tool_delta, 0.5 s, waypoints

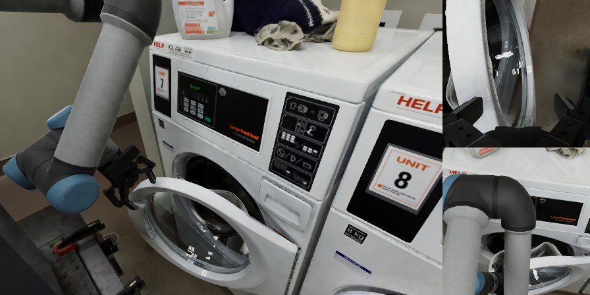R -234 496 475, 44 90 1, -47 24 -85, 85. Camera 140, -1 57 82, 100 3 0

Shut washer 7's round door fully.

R504493462494501500450
